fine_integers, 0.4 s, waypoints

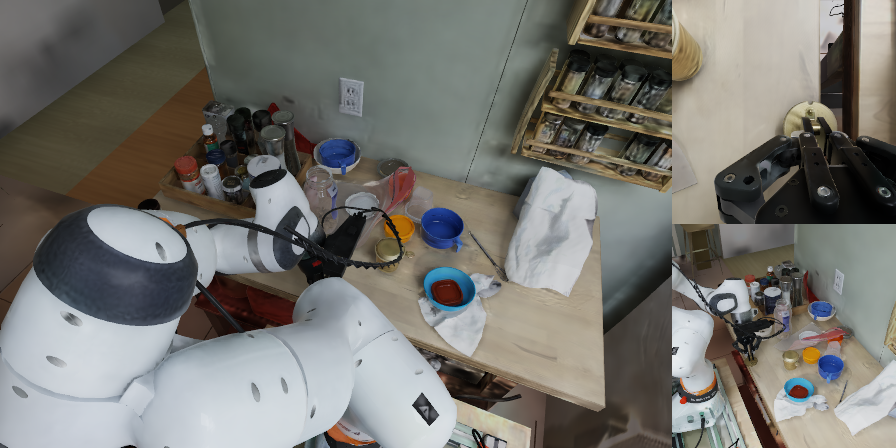R 232 136 42, -1 -36 -93, -100 3 0, 11. Camera -202 -32 854, 60 22 -77, 35 -94 0
23237,13611,4244,19866,-20540,3667,1085

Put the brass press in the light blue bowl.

28235,-2232,9867,19750,-20395,3823,2
